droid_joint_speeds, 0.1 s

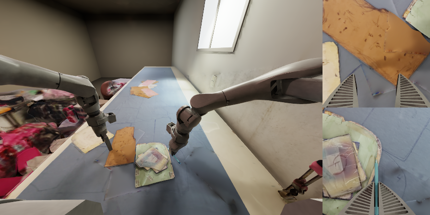R joints 30 -38 -122 -118 141 -31 -50, 278 -50 48, 18 11 -98, 53 -85 1, 6. L joints -54 56 147 -98 -77 58 -25, 321 376 81, 0 -1 -100, -69 -72 0, 94. Base. Camera -121 25 611, 87 0 -50, 0 -100 0

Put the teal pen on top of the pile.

[0.11, 0.56, -0.08, 0.16, 0.22, 0.23, 0.05, 1.00, 0.00, 0.00, 0.00, 0.00, 0.00, 0.00, 0.00, 0.20, 0.000, 0.000, 0.00]
